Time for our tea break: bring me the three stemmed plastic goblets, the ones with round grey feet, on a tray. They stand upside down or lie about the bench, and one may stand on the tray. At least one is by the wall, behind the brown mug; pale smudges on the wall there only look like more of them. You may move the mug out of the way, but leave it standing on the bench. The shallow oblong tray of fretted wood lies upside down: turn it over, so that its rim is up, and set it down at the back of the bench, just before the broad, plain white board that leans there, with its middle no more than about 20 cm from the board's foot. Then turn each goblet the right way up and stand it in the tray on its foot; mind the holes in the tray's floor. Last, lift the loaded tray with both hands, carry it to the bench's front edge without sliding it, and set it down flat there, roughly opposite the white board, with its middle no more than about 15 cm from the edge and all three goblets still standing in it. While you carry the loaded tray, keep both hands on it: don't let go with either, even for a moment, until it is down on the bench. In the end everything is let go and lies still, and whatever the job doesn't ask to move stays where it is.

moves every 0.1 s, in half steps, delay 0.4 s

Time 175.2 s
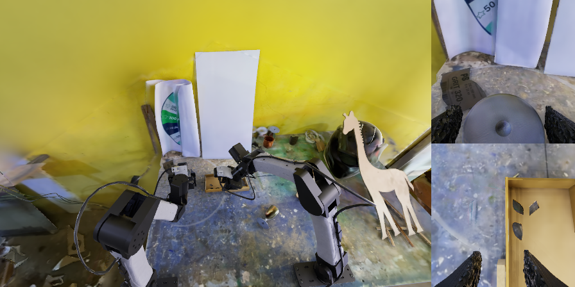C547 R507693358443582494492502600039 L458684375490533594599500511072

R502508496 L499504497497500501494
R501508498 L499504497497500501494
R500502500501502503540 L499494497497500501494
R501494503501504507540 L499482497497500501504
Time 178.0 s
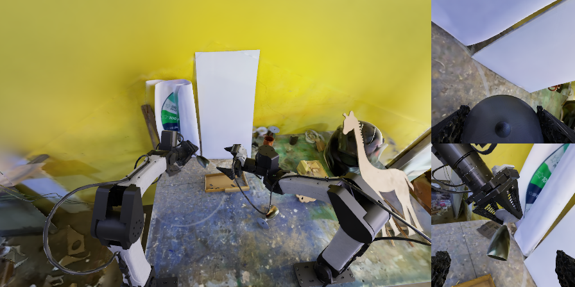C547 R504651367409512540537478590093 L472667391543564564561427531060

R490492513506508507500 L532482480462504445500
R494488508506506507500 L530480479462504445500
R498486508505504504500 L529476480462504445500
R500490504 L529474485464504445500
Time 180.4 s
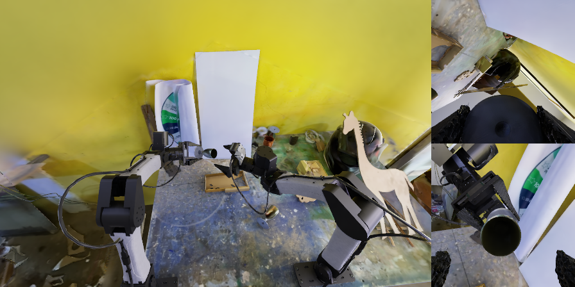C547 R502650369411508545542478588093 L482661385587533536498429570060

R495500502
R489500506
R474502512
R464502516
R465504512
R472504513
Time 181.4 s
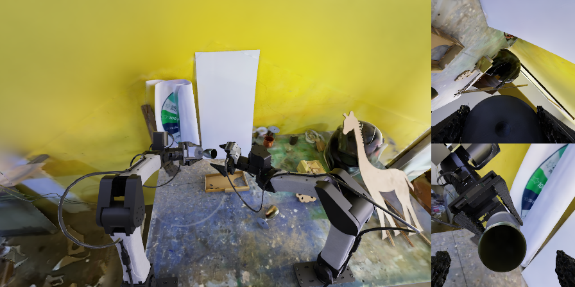C547 R497651371410508544541478589093 L482661385587534536498430571060

R481502511
R482502509
R486502507
R489502504
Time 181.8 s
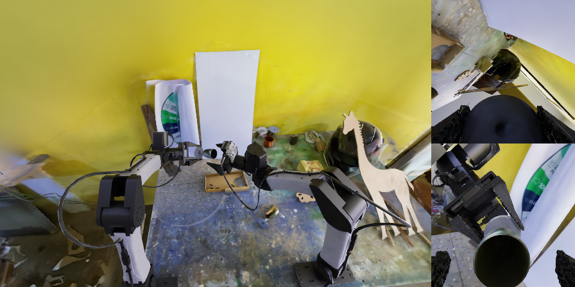C547 R494651373410508544541478588093 L482661385587534535498430571060

R494500504
R496500505502502501494
R496500503502502501494
R496500503502500501488
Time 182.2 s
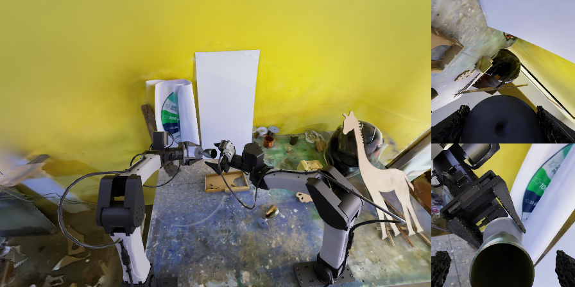C547 R492651374410508544541478588093 L482661385587534536499429571060

R496496500501500503488
R497494501501500503488
R498494499503500504488
R499494502503500504490
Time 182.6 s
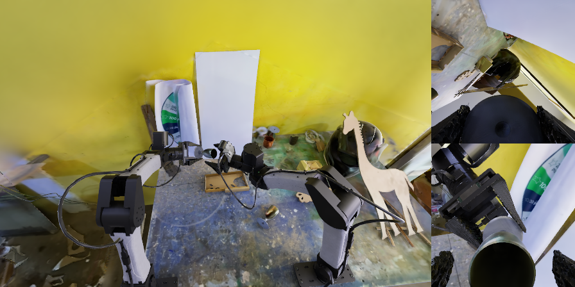C547 R492652374411509544542478588086 L482661385587534536499429571060

R499492502503500504495
R500492500
R500492500
R500494500
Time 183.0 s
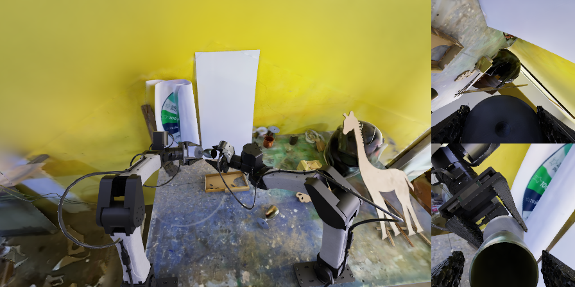C547 R492652374411509544542478588067 L482661385587534536499429570060

hold
R500498500498500499494
R500500500498500499494
R500502500498500499488
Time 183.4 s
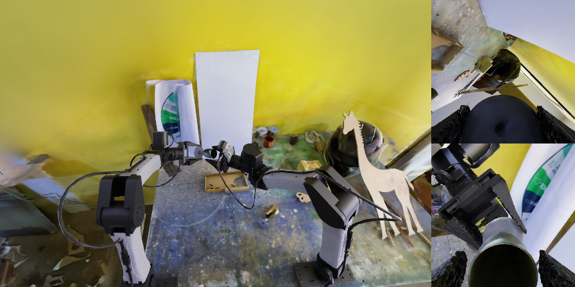C547 R491652375411507544542477588065 L482661385587534536499429570060

R502502501498500499488
R500502500498500499488
R501502498498500499488
R500502500498500499488
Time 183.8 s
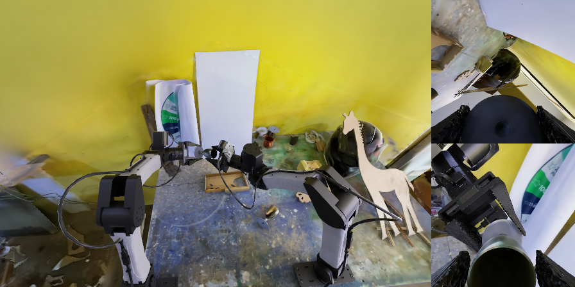C547 R491651375411507544542477588057 L482661385587534536499429570060

R502502501499500497488
R501502498498500499494
R500502500498500499494
R502502501499500497494
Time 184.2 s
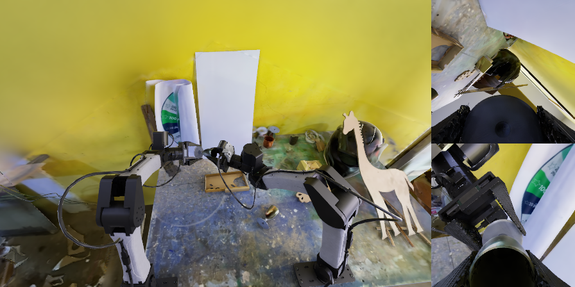C547 R491651375411507544542478588041 L482661385587534536499429570060

R502502501498500499504
hold
hold
L502500501500500500535
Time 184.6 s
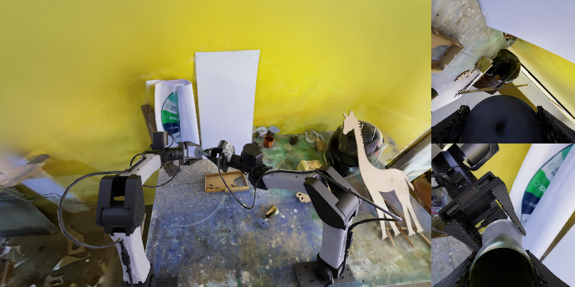C547 R491651375411507544542478588041 L482661385587534536499429570060

L502500501500500500535
L500500500500500500520
R501494498
R500494500
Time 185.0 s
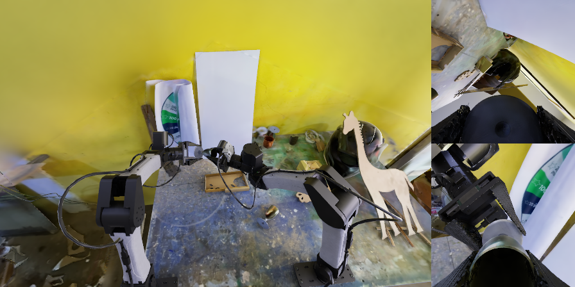C547 R491651375411507544542478588041 L482661385587534536499429571067

R500494500
R500494500 L491496496
R500494500 L480492491
R500494500 L458484482
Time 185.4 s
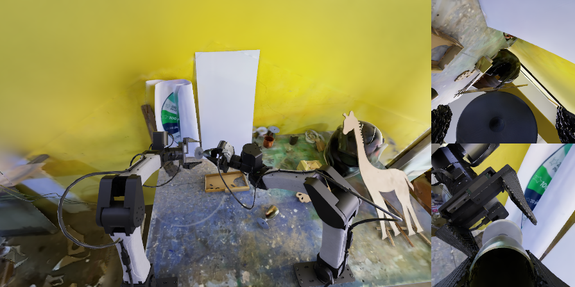C547 R491652375411509544542479588041 L482661385587534536499429571093

R502494501 L440476472
R504500500500500496500 L446468468
R507504499497502492500 L461460466504504497500
R512520497488502479500 L487456467506508496500
R520530494480504468500 L501454470506508496500
R528532493475504459500 L507456475506508496500
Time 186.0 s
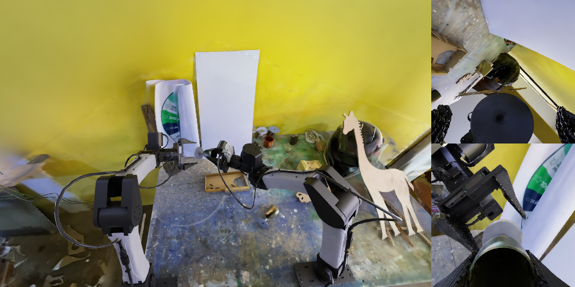C547 R491652375411509544542479588041 L474662385586536538497431572093

R531530490475506455500 L506456478506506496500
R536536490472506451500 L504456482506504496500
R541550488469506448500 L506456483506504496500
R545562484466504446500 L504462486506504496500
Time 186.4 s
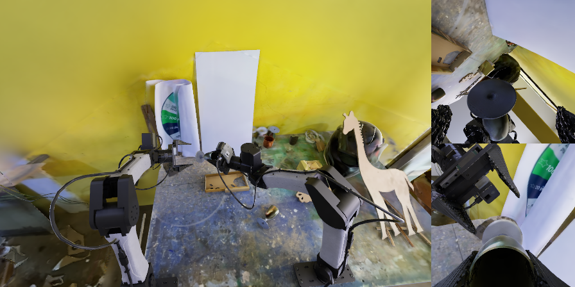C547 R492657374412520543540483590041 L470662383586536537498431573093

R549566481465504444500 L502478490
R550570479465504444500 L502496496
R551582480461504442500 L500506500
R552600478459504441500 L500506500
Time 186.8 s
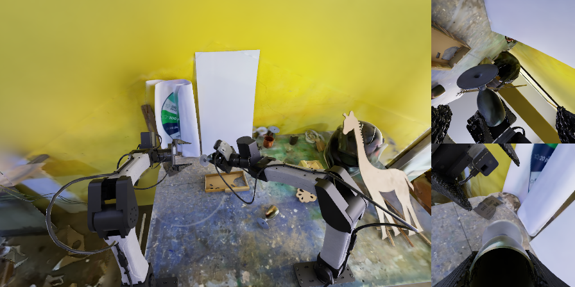C547 R495660374420542542540487591041 L471659382586535536498430571093

R552610474457504442500 L499506502
R550600468462502449500 L499506502
R546580468468500456500 L499506502
R540564470473498463500 L499506502
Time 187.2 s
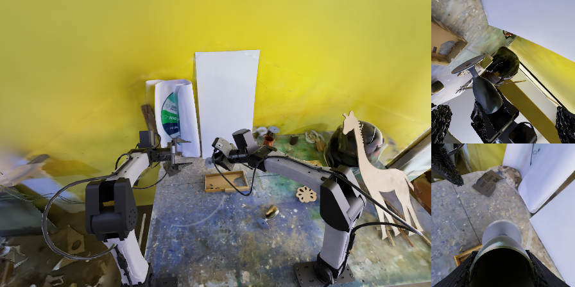C547 R499662374431561538541489591041 L471656381587533536498429570093

R534556474476498467500 L499506502
R532556475475498468500 L499506502
R529556476478496472500 L499506502
R529554476478496472500 L499504502
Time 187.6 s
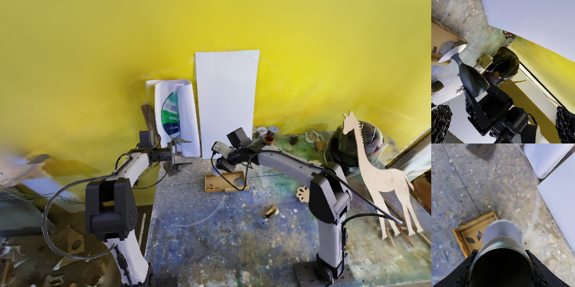C547 R503670373445578530542495590041 L471656381587533536498429570093

R530552474478496472500 L499504502
R526544477482496476500 L499504502
R524540476485496480500 L499504502
R523538475486496482500 L499504502
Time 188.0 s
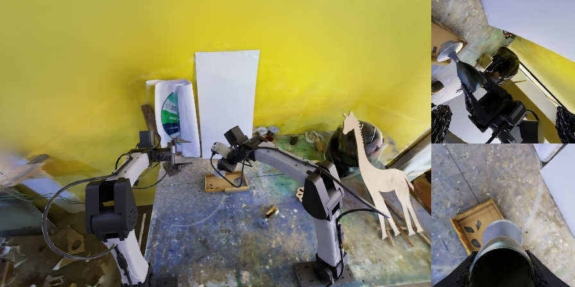C547 R505673373453584526543496590041 L471656381587533536498429570093

R519534478487496485500 L499504502
R517532482488494488500 L499504502
R517532483490494489500 L499504502
R514530484490496489500 L499504502
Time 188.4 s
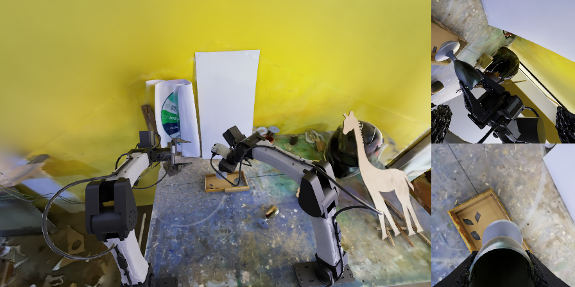C547 R506675373458588523544497590041 L471656381587533536498429570093

R509520486493496492500
R506508492
R504500497
R500496500
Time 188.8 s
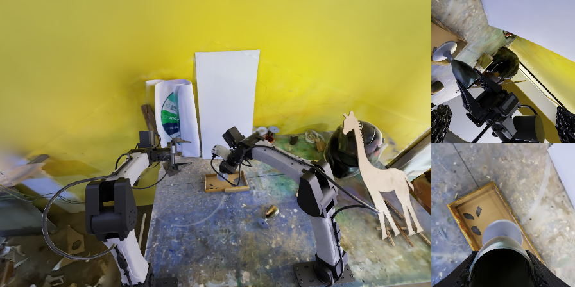C547 R508677371461590520543498590041 L471656381587533536498429570093

R497496501
R497496501
R499496502
R499496502
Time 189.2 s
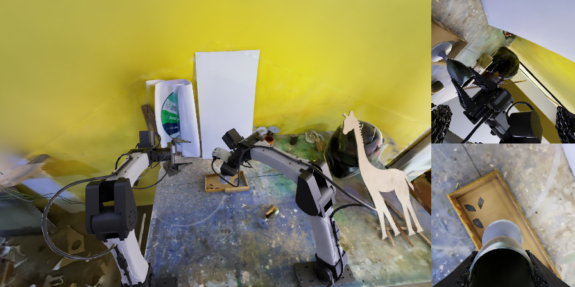C547 R509679370463592517541500591041 L471656381587533536498429570093

R499496502
R499496502
R497496501
R497496501
R499496502
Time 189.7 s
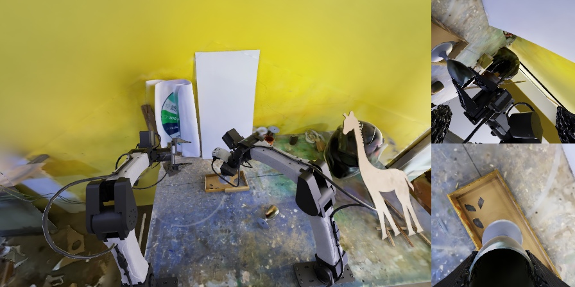C547 R509679370463591517541500591041 L471657381587533536498429571093

R499496502
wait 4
R500500500
R500504500
R503512499
R504520500
R505524498
R505524494
R503514495
R502508496
R501506498
R502506496
R503506495
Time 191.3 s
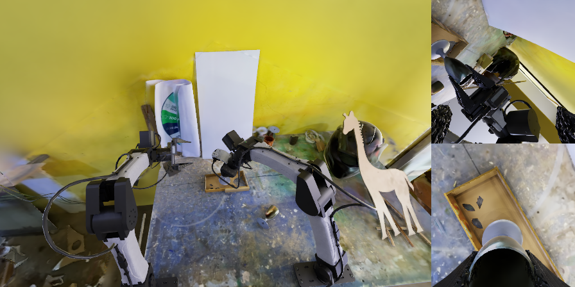C547 R509682370464592517541500591041 L471657381587533536498429571093

R504504495
R501500498
R500498500
R498504499
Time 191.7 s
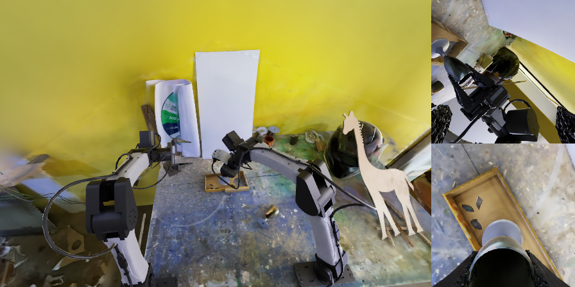C547 R509683370463591517541500591041 L471657381587533536498429571093

R499508497
R498506499
R499502497
R498502495
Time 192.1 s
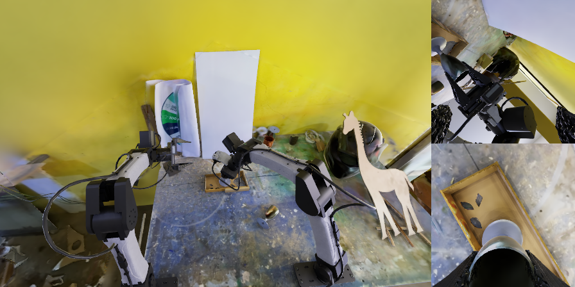C547 R509685369464592517541500591041 L471657381587533536498429571093

R500504491
R499496493
R499496493
R499496493
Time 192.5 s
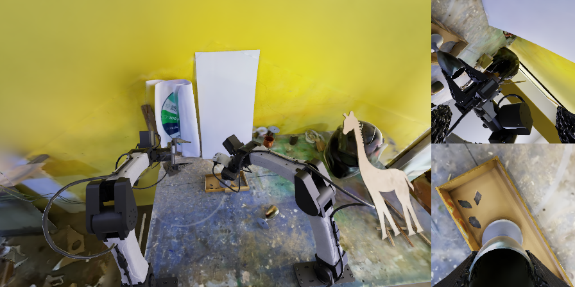C547 R510688369464592516541500591041 L471657381587533536498429571093

R499496493
R498496495
R498496495
R498496495
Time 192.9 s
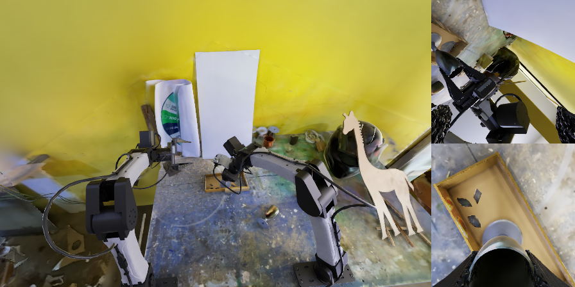C547 R510689368463591517541499591041 L471657381587533536498429571093

R498496495
R498496495
R498496495
R498496495
R498496495
R499496497
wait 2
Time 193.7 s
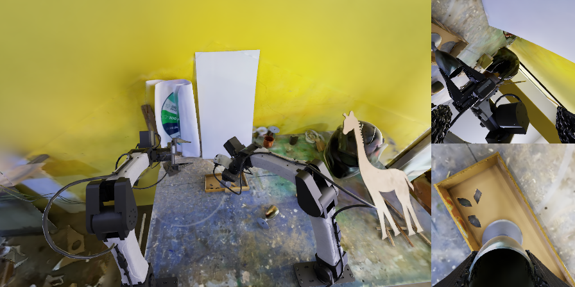C547 R510689368463591517541499591041 L471657381587533536498429571093

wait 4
R502504501 L500498496505500503500
R502508501 L501496494511500505500
R503508499500500500527 L501492487523500513500
R503508499500500500527 L502486481535500519500
R502506501500500500516 L504478473546500524500
R498502504 L505460471556500526500
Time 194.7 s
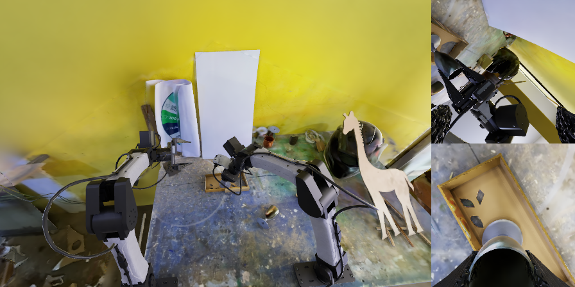C547 R510688368463591517541499591041 L471657381587534536498429571093

R501492503 L504452473563500530500
R505482503 L507454477565502531500
R512456497 L509458476563502530500
R520434494 L511462476563502530500
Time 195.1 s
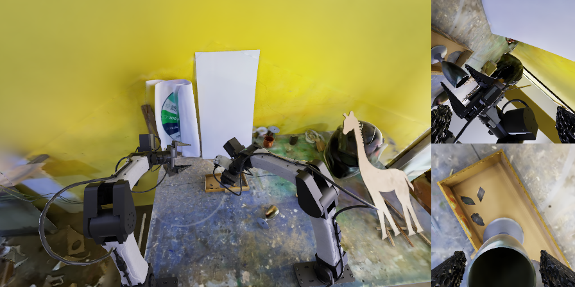C547 R510689367463592517541500591067 L470659379584537540503423564093

R532420493501502503500 L510462474563502530500
R538416500503504504500 L509458476565502531500
R559438515507512508500 L510456478563502530500
R580464527511518510500 L509456480562502529500
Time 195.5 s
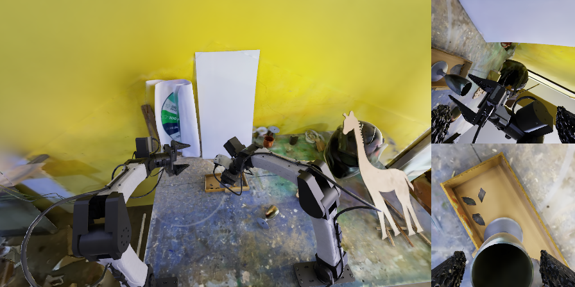C547 R511686367463591517541499591067 L469655375579536549514411544093

R577490525509516509500 L508462484552502525500
R572506536512518512527 L508464484549500523500
R561508549517518517527 L509466482549500523500
R568508554520520518513 L510464478549500523500
